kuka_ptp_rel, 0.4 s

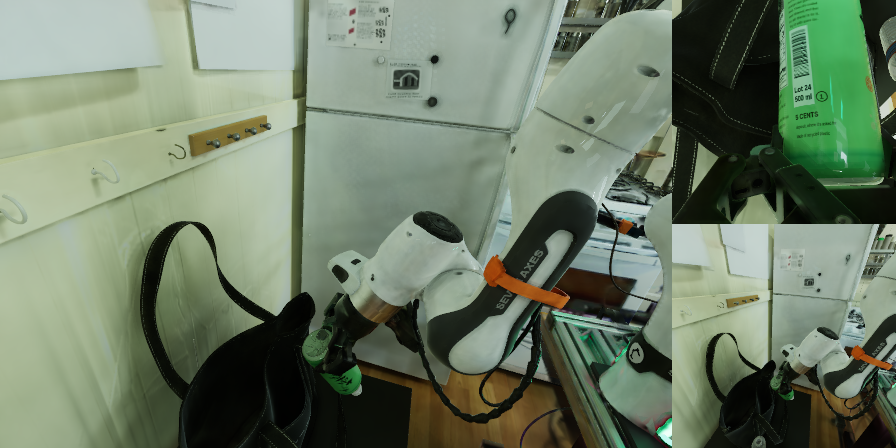R joints 34 27 -19 -137 8 190 -12, 589 115 384, 46 -2 -89, -33 93 -19, 64. Camera 473 540 879, 22 -87 -45, -96 -27 7

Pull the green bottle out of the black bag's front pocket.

PTP_REL {A1 -0.33, A2 3.55, A3 -0.65, A4 -0.46, A5 -4.37, A6 -2.45, A7 -4.68}
GRIP(23.1)
